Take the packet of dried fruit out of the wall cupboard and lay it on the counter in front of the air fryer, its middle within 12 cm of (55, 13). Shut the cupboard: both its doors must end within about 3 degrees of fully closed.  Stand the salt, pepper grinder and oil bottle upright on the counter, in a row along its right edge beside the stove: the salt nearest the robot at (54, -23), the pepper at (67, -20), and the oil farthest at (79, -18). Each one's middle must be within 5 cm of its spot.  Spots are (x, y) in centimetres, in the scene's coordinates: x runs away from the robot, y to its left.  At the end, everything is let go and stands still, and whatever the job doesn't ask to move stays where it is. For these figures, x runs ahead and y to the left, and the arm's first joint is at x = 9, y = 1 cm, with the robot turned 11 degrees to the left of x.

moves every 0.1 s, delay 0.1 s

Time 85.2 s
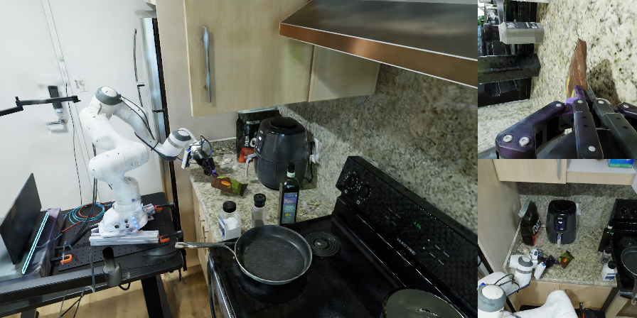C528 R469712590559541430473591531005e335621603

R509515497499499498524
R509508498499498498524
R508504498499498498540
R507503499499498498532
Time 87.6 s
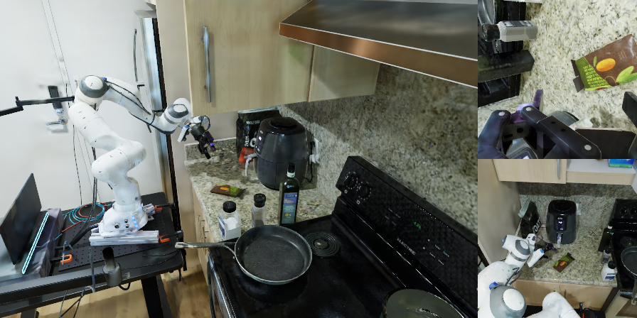C528 R465685599550563441462578550087e333600583

R497499497498497502500
R497500498
R498501498
R499501498
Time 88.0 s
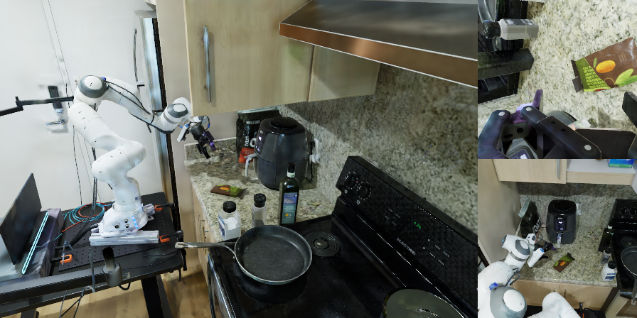C528 R464684599550563441459578548087e332600582

hold
hold
hold
hold
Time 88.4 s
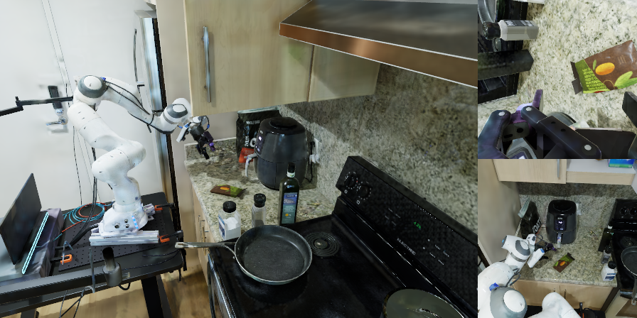C528 R464685598550563441458578547087e332600582

hold
R502499500501501500500e499501501
R503498497503502501500e501500500
R506496492505503503500e504497500
R509495487509505506500e508494499
R511494482513507509500e512491497
R514493478517508512500e516488496
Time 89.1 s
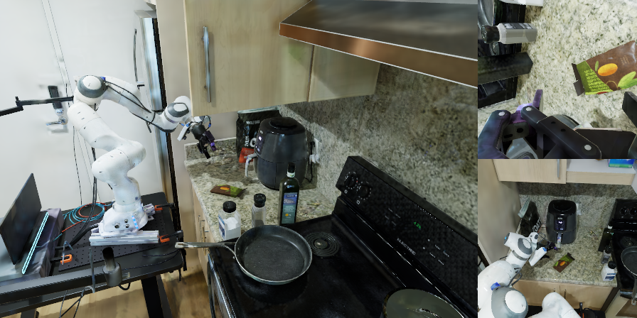C528 R465683595547567442458574552087e333599581

R517492475521509514500e521485495
R520491473525509514500e525481493
R522489471529508514500e528479489
R524487469532507513500e530477486
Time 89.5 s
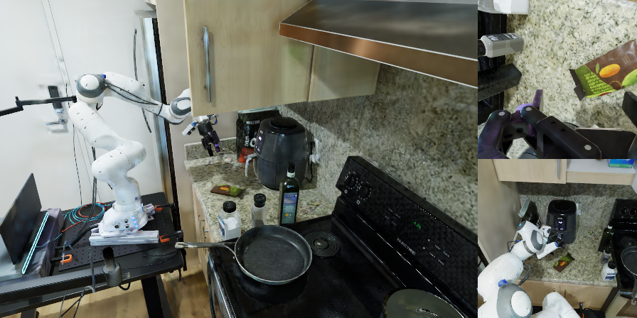C528 R470678587534582454456557569087e336596580

R526484467536506511500e531476483
R529481463538506507500e531476481
R531476459539505503500e531477479
R534471454540504498500e530478477
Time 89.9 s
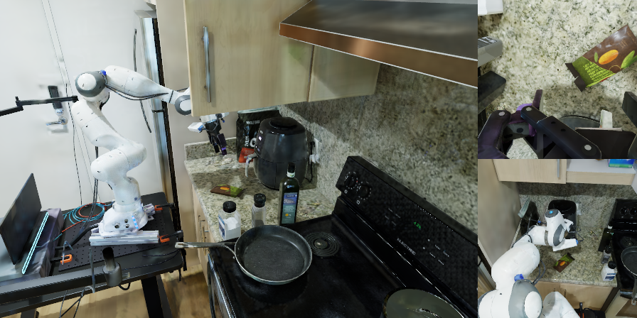C528 R478671575525595484457526587087e343590575

R535466448540504493500e528480475
R535462439538505488500e526482474
R534458430536506483500e524483473
R532455422533508479500e521485473
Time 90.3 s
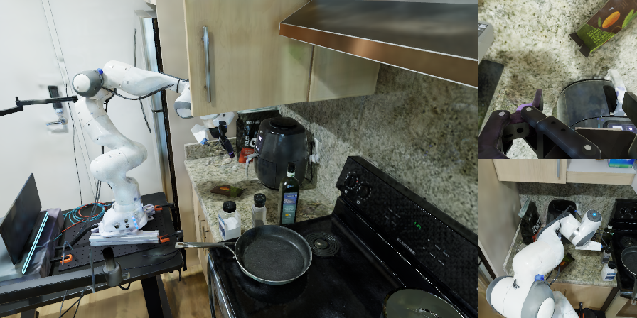C528 R489659556535591521463493593087e349585568

R528454414529509475500e519487473
R522454406525511473500e517488473
R515455400521513471500e515490474
R507457396517515471500e513491475
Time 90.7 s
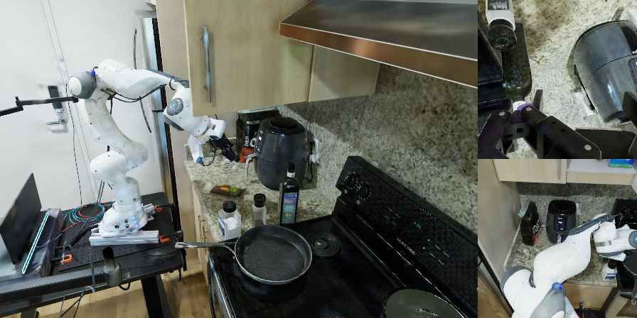C528 R496645528561569539469476592087e353581561

R499460394513516471500e512493477
R492464396509517473500e510494479
R487469402506517475500e509495480
R483473410504516478500e508495482
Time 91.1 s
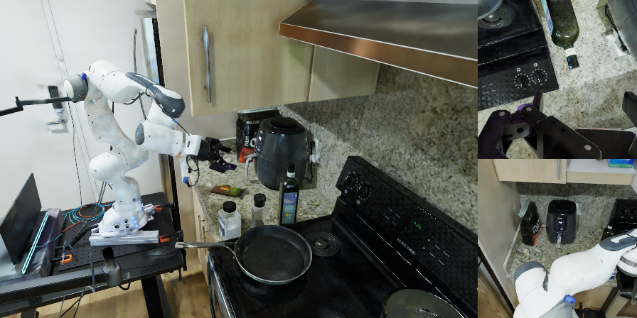C528 R494633494585542531479473594087e354580555

R482478421502515482500e508496484
R483482434501513485500e508497487
R487486449500510489500e508497489
R493490466500506492500e508497491
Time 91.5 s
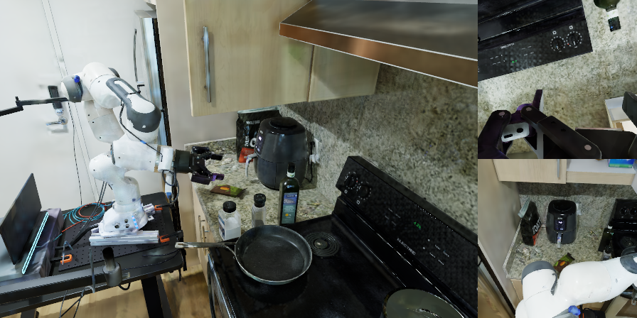C528 R486627470596525516491474596087e354579551

R500493481501503495500e508498493
R504495490501500497500
R506497495
R506497495
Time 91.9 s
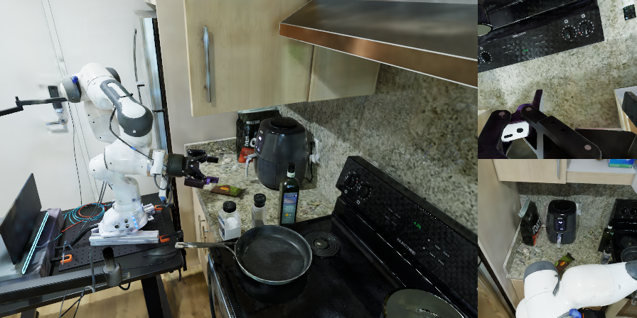C528 R484626465597520511494475597087e354579550

R506497495
R506497495
R505498495
R503499496
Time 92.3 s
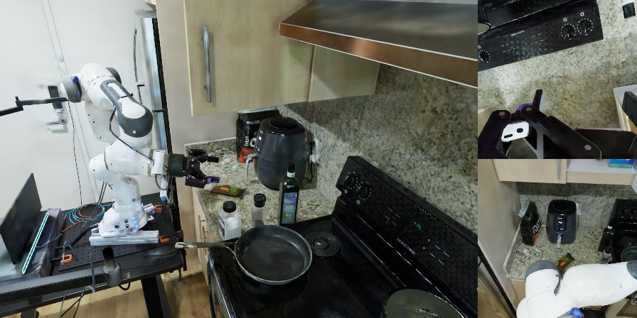C528 R485625464597519512493475596087e355579550

R502500498
hold
hold
R500499502
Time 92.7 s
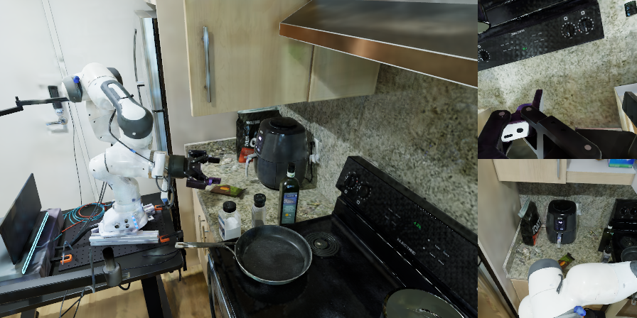C528 R485625463597519513492474596087e356578548

R500500502
R499500502
hold
hold
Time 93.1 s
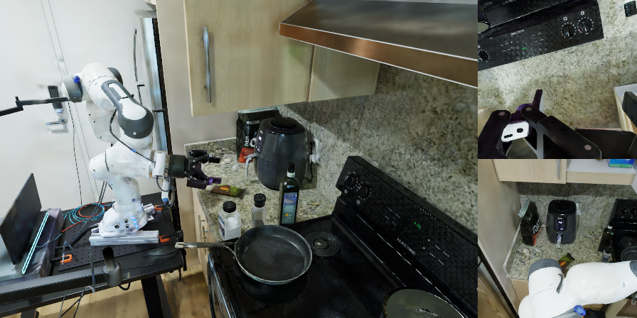C528 R486625463597519513492474596087e357578548

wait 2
R507488506501493499486
R515476511502484497486
R522466513503477496474
R526465508504474497484
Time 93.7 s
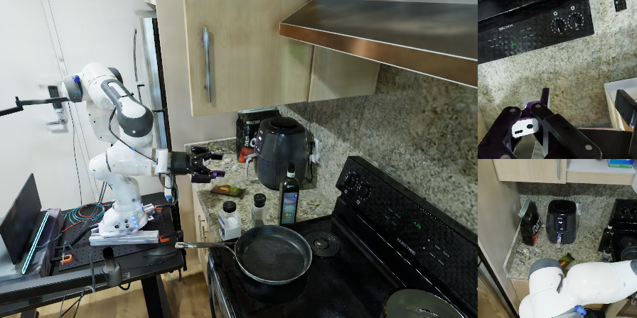C528 R487620467597515521483475595074e358578547

R529467505504473499471
R532470505504472500480
R535471506504472500475
R535472506503471500485
